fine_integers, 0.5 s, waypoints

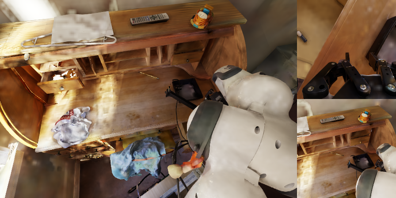R 529 321 263, -14 30 -94, -19 93 32, 44. Camera 3 179 1026, 26 42 -87, 85 -53 0
52934,32060,26318,3221,-29751,-4852,4447

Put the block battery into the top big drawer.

49064,47826,28896,-4777,-30031,-2780,4441
